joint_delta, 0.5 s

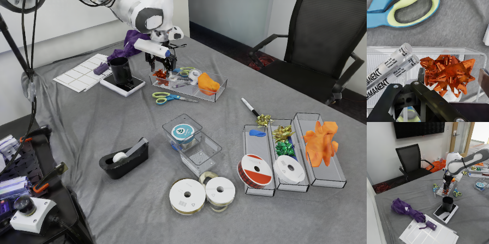R joints -1 53 12 -78 -1 128 -20, 706 127 63, -8 13 -99, -43 89 15, 74. Camera 269 -721 619, 40 62 -67, 81 -58 -6

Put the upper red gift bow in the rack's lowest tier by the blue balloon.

R504510497500501522509501
